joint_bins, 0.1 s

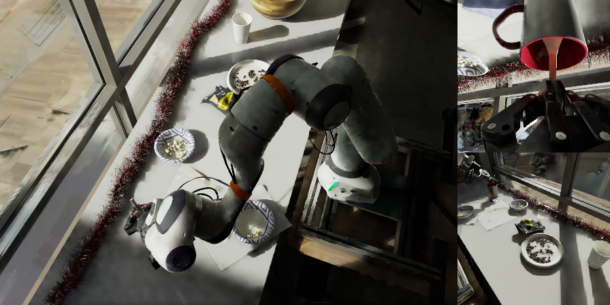R joints 31 32 24 -101 -73 112 124, 553 419 150, 66 -39 -64, 50 86 -2, 9. Camera 163 713 1179, 17 -48 -86, -94 -35 1

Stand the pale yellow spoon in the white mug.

128 128 128 128 128 128 128 0
